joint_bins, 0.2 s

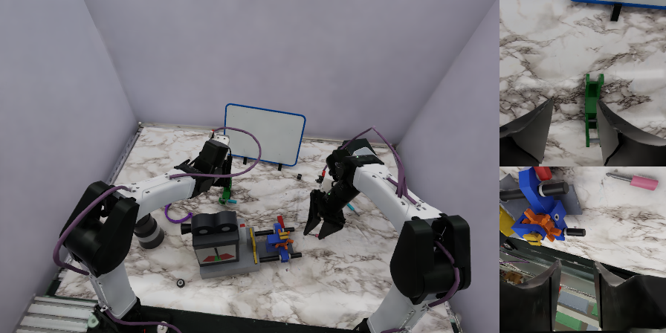R joints 13 104 83 -71 -22 14, 266 -170 125, -13 35 -93, -4 -94 -34, 40. L joints -26 103 69 -7 -17 -16, 443 140 107, 77 -4 -64, -5 -100 0, 52. Camera -77 5 810, 63 4 -78, 9 -100 3

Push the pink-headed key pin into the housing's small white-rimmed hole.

122 127 122 133 119 95 118 128 128 128 128 128 128 154
